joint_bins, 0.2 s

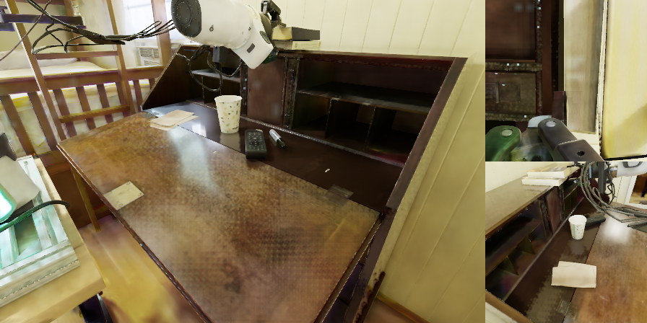R joints -23 9 -2 -126 133 131 -58, 684 -194 276, 98 17 -12, 12 2 99, 56. Camera 88 -655 286, 61 63 -48, 72 -70 0

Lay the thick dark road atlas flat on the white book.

128 128 128 128 128 128 128 160
